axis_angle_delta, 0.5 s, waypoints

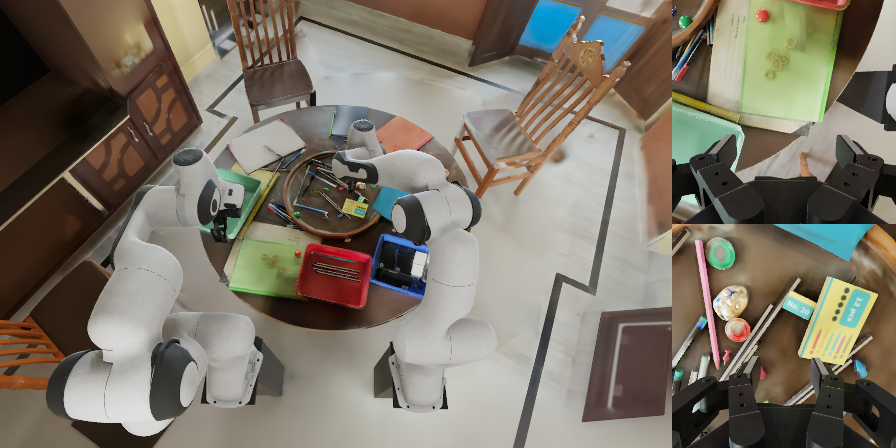R 649 -78 103, -1 8 -100, -100 4 2, 45. L 330 308 309, -1 -2 -100, -100 -2 1, 85. Camera -191 -30 1257, 50 1 -87, 2 -100 1

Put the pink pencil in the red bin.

right position: 9.1 -7.9 -3.2; rotation: -0.93 -0.18 0.32 5.0; gripper: 4.5
